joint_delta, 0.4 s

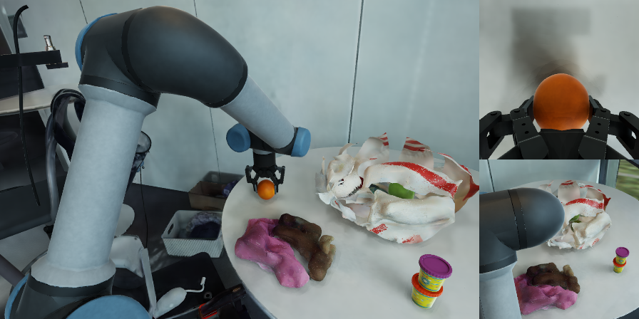R joints -147 -57 96 -129 -90 -22, 462 461 38, 0 0 -100, 82 -57 0, 57. Camera 106 -241 546, 32 84 -44, 92 -39 -9

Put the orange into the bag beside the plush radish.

R492456469577500508460
